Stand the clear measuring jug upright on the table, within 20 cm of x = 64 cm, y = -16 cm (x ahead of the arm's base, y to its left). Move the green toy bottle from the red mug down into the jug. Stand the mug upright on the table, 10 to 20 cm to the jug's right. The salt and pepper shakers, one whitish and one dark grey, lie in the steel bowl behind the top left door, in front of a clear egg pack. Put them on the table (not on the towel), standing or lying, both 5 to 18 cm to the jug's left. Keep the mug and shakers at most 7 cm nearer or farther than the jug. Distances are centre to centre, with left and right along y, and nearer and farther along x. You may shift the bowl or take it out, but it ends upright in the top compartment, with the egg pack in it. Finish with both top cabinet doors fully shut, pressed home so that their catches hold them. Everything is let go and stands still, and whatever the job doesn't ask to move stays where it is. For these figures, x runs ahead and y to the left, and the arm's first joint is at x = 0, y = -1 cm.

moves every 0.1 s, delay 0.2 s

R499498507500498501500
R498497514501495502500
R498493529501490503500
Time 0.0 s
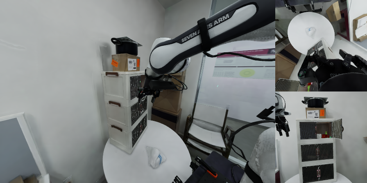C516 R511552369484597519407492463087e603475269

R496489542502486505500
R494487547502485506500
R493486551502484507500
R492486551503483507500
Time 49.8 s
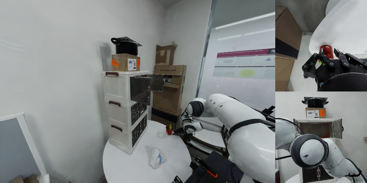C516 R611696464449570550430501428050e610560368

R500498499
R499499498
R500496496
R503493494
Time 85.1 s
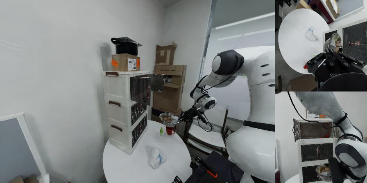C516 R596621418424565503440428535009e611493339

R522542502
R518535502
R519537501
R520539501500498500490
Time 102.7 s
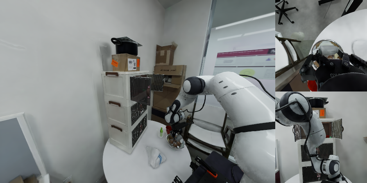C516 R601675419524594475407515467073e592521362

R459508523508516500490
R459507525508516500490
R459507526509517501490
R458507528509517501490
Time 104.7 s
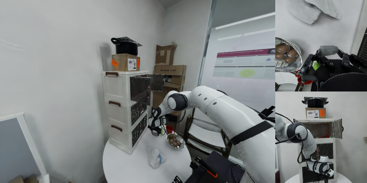C516 R550690449503600503416501554073e571545365

R498521508
R497517508
R497514507
R497511505
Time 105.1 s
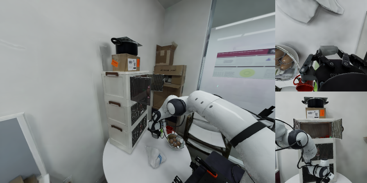C516 R550698450503600504418500558073e571553366

R498510504
R498510504
R498511504
R498509503
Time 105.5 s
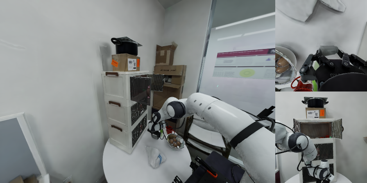C516 R550701451503600504418500558073e571557366

R499506503
R499504503
R499501503
R499501502
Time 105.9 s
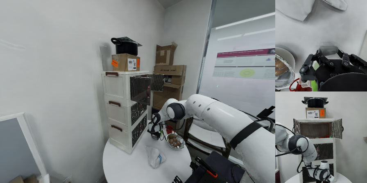C516 R550703451503600505418500558073e571559366

R499501502
hold
hold
hold
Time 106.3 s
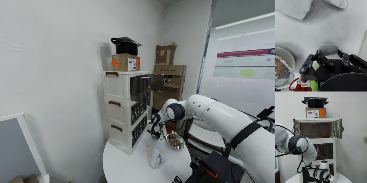C516 R550704452504600505419500558073e570560366

hold
hold
hold
hold
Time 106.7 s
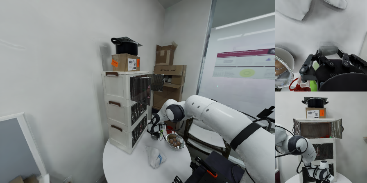C516 R549704452505600505419501558073e569561365

hold
hold
hold
R500499499500500501514
R500499499500500501514
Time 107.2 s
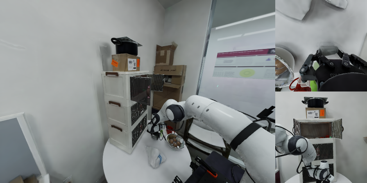C516 R550704452505600505419501558073e569561365

R500499499500500501514
R500499499500499501508
hold
hold
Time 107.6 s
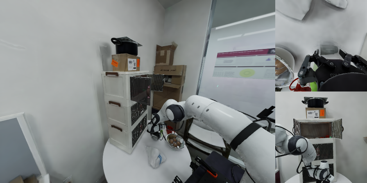C516 R550704452505600505419501558087e569561365

hold
R498499499
R498499499
hold
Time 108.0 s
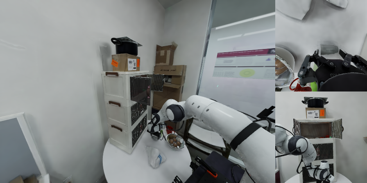C516 R550704452505600505419501558087e569561365

hold
R500494499
R500489499
R500476497
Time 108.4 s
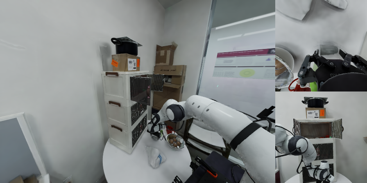C516 R549704452504600505418501558087e570560365

R499464496
R504451492499502498500
R509443488499504497500
R526442478497509493500
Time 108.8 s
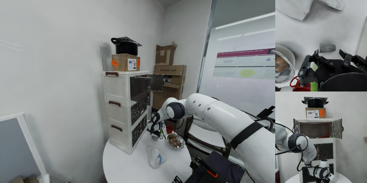C516 R549699453504600506418500558087e570555365

R541445470495514490500
R552458466494515488500
R554469466494515489500
R553478468494514490500
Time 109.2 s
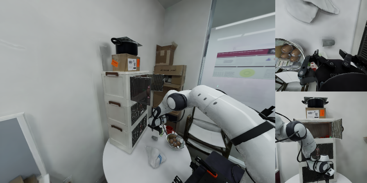C516 R555685450507600504422503563087e570541364

R552486471494514491500
R551490475495514491500
R550491479495513492500
R550492482496513492500
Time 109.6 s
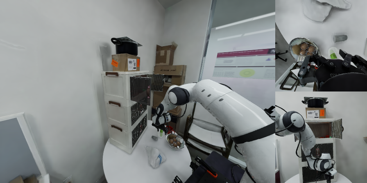C516 R570680442515599497430513571087e570532362

R549492485496513493500
R549492487497514494500
R550491489497514495500
R550490491498515495500
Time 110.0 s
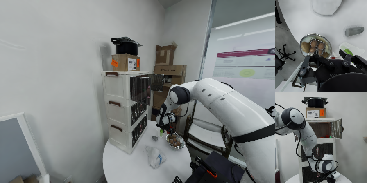C516 R585679437521597491439520576087e572530362

R548489493499514495500
R535489495499511496500
R528488497500510497500
R523488498500510497500
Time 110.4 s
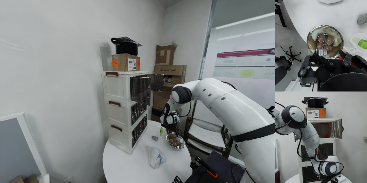C516 R599679434524596487448523582087e576529363

R521488499500509497500
R520488499500509497500
R517489500500508498500
R515489500500507498500
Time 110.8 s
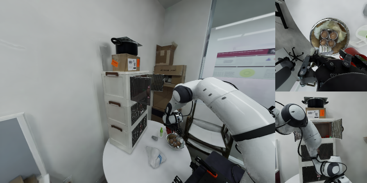C516 R606677433524596486454524585087e578528363

R513490500500506498500
R512490500500506498500
R511490500500506498500
R511490500500506498500
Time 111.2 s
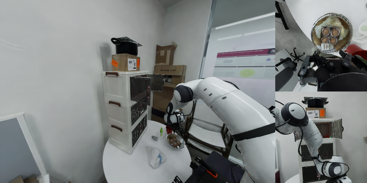C516 R610676433525596486457524587087e579528364

R509491501500506498500
R506492501500505498500
R504492501500504499500
R502492501499504499500
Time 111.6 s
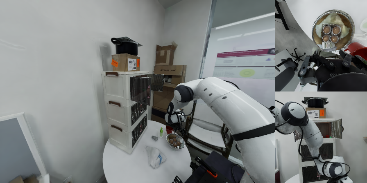C516 R613676433525596485459524588087e580528364

R502492501499504499500
R502492501500504499500
R502493503500503499500
R502495502
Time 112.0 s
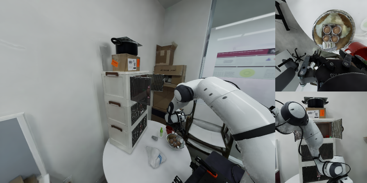C516 R613675433525596485460525588087e580527363

R501498501
hold
R499502501
R499502501
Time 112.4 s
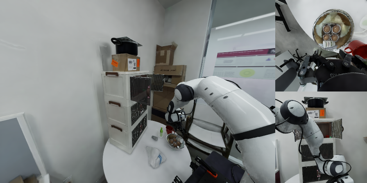C516 R614673433525596484463525589087e580526363

R499502501
R500502501
R501503501
R502503501
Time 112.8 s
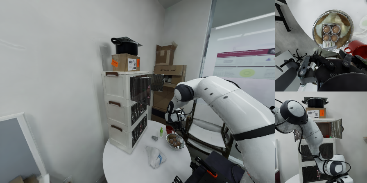C516 R613673433525596484463525589087e579526363

R502503501
R501503501
R500502502
R500501502
R500501503
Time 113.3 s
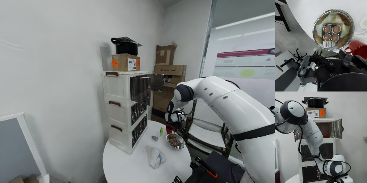C516 R613674433525595484463525589087e579526363

R500500502
hold
hold
hold
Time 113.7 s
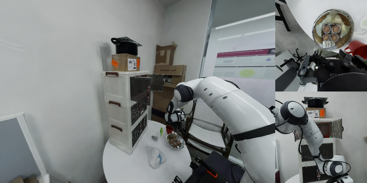C516 R613674433525595484463525589087e579527363

hold
R498505500501498498500
R496509501502497496500
R492520501504494492500
R490530502506492489500
R495535501505493490500
R502537499504495492500
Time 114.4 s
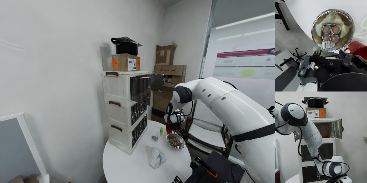C516 R612676433528595486461525589087e577529363

R510532501503496495500
R515526504502497497500
R515519505502498498500
R511516505
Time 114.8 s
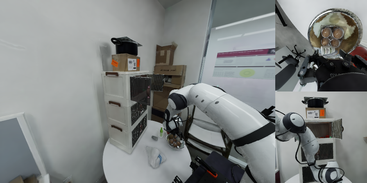C516 R611687432535593490459525588087e570538364

R508514505
R507514504
R506514503
R506515503
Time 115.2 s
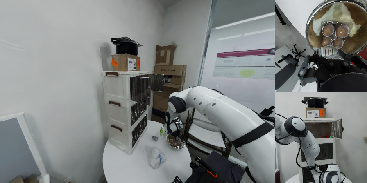C516 R614692432537593490459525588087e571542365

R504512503
R502508503
R501505503
R500503503
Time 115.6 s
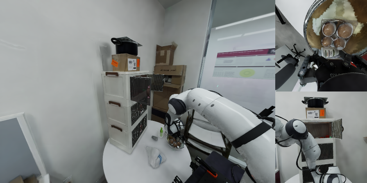C516 R616695432537592490459526588087e572545366

R499502503
R499502503
R499502502501500501460
R499502500500500501460
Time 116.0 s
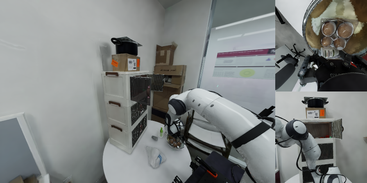C516 R616695432537592491459525588087e572546366

R499501500500500501460
R499500500500500501460
R499500499500500501460
R498500499500500501460
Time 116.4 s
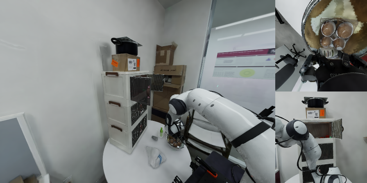C516 R616696433537593492459525588074e573546366

R498500499
R498500498
R498500498
R498500498
R497497499
R497495499
R495487499
R494479499
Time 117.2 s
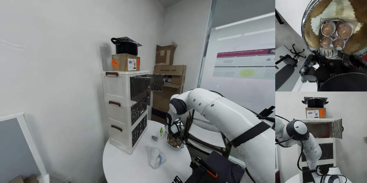C516 R615696433536593492458524588074e574546366

R492464499
R492451498
R492436495
R493426492497500498490
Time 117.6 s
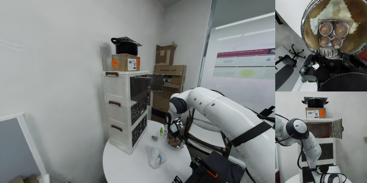C516 R613693435535593494458522588074e574543366

R498440488496500497490
R501458485496500497490
R504477484496500497490
R507488484496500497490
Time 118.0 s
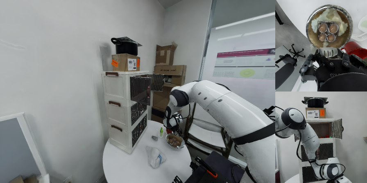C516 R610677438534594495458520588074e572532363

R508493487497500497490
R508492490497499497490
R505491493498499497490
R502492496
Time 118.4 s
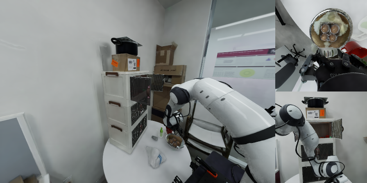C516 R610675435535594493458522588073e572528362

R499494498
R499497499
hold
hold
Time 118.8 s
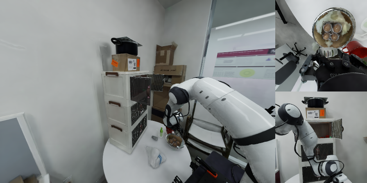C516 R611673434537592492458525587073e570527361

R501502501
R500502501
R500502502
R500502502
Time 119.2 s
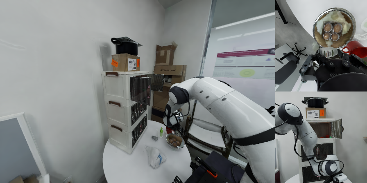C516 R611672433537592492458525587073e570527360

R500502502
R500502502
R500502502
R493505503500499502490
R486507503500497502490
R472511505501494504490
R460515507501492505490
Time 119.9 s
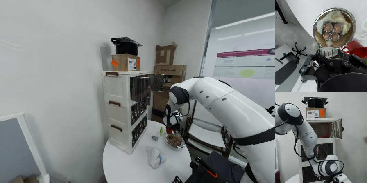C516 R611673433537593492458525587073e569527360

R456515508502492505490
R453515509502491505490
R453514510502490505490
R451514510501489505490
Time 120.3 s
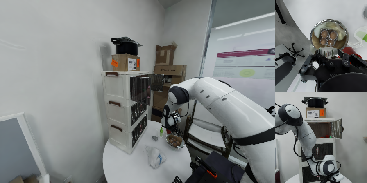C516 R601675433533594493451523584073e568527360

R464512509501492503490
R464512509501492503490
R462512509502492503490
R455513509501490504490
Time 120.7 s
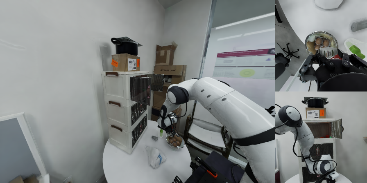C516 R588677434528596496443520580073e567528360

R464511508502492503490
R462511508501492503490
R460511508501492504490
R454512508501491505490
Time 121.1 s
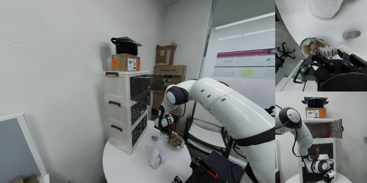C516 R577679435524597498436518575073e565528359

R464511507501493503490
R463512507501492504490
R461513507501492504490
R455514508501491505490
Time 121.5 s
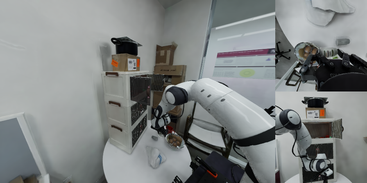C516 R565680436520598499430515570073e564530359

R464513507501493504490
R464517508502493505490
R463521509502493507490
R457525509503492509490
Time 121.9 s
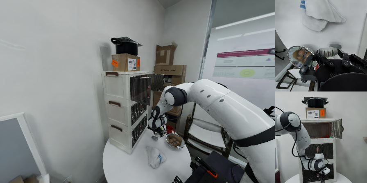C516 R554681437515599500424511564073e563532359

R464537509503494508490
R475548509503496507490
R486546509503498505490
R492548508503499504490
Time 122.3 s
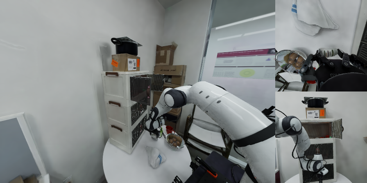C516 R543686438508600502419505559073e563536361

R494546508502500503490
R494539508
R493533507
R493523507
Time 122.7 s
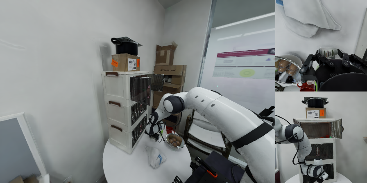C516 R542697438506600503419503558073e563546363

R493516506
R493511505
R494508504
R494508503
